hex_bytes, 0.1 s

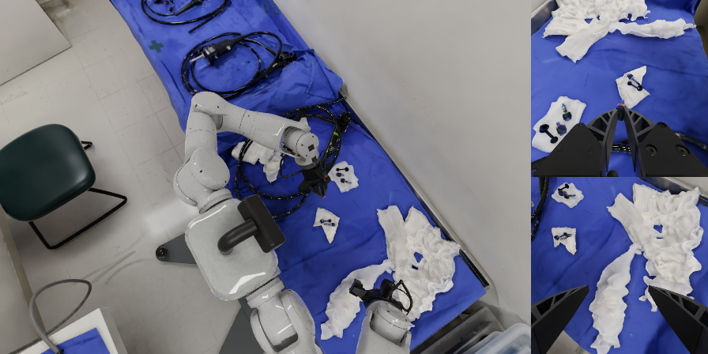R 335 1134 1, 18 91 36, 89 1 -45, 89. L 207 1208 343, 37 81 -45, -77 0 -64, 16. Camera 1301, 0 95 32, 100 0 0

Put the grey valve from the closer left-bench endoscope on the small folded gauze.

80080080080080080000083082E8DF7D6800851FFF
